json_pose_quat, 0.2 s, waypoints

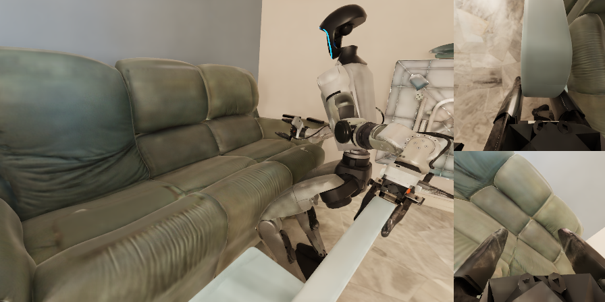R 285 -99 689, 98 14 14, 1 -74 67, 77. L -209 440 645, 19 61 -77, 98 -9 18, 33. Camera -234 891 902, 63 -71 -31, -74 -67 1
{"right": {"position": [0.285, -0.099, 0.689], "rotation": [0.224, 0.593, 0.282, 0.720], "gripper": 0.077}, "left": {"position": [-0.209, 0.440, 0.645], "rotation": [0.162, -0.672, -0.657, -0.301], "gripper": 0.033}}

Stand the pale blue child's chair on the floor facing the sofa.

{"right": {"position": [0.286, -0.098, 0.690], "rotation": [0.223, 0.589, 0.287, 0.722], "gripper": 0.079}, "left": {"position": [-0.229, 0.408, 0.628], "rotation": [0.134, -0.666, -0.674, -0.290], "gripper": 0.027}}
